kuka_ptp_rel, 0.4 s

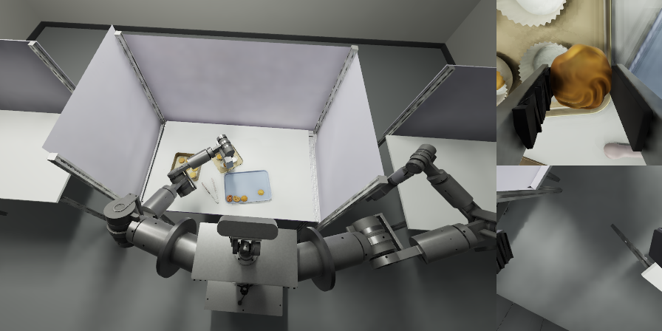R joints 80 25 -57 -111 115 105 9, 291 -608 371, 1 0 -100, 64 -77 1, 96. L joints 30 86 -32 -56 -45 101 2, 556 182 67, 0 -1 -100, -87 -50 0, 38. Camera -146 -4 1428, 46 2 -89, 7 -100 1

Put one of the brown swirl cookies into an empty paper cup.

L: PTP_REL {A1 0.43, A2 -0.94, A3 0.65, A4 4.27, A5 0.00, A6 -4.07, A7 3.41}
L: GRIP(37.3)
